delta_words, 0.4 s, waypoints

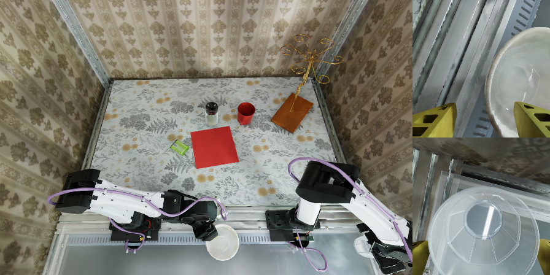R 542 843 62, 33 94 9, 26 0 -97, 93. L -4 874 128, 47 87 -13, 38 -33 -87, 48. Camera 933, -2 87 50, 100 2 0

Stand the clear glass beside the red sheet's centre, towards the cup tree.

R right 6 down 22 away 1 cw 1 open 1 L right 17 down 11 near 2 tipright 2 close 1
